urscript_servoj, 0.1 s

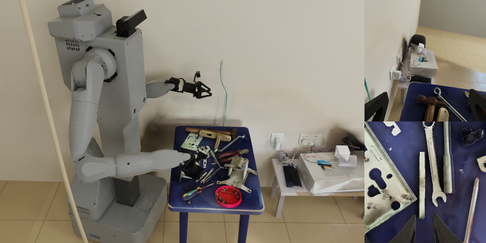R joints -14 -43 37 101 3 -46 52, 504 -159 40, 17 41 -89, 92 -38 0, 20. L joints -29 -6 8 -138 13 29 -13, 434 308 271, 94 27 -21, 31 -93 19, 89. Camera 860 -1457 1302, -26 78 -56, 95 32 0
servoj([-0.2514, -0.7522, 0.6527, 1.7602, 0.0506, -0.7985, 0.9052]) # right
rq_move(198) # right
servoj([-0.5056, -0.1006, 0.1399, -2.4155, 0.2223, 0.5101, -0.2291]) # left
rq_move(3) # left

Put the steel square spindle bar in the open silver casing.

servoj([-0.2385, -0.7447, 0.6582, 1.7402, 0.0547, -0.7739, 0.8914]) # right
rq_move(194) # right
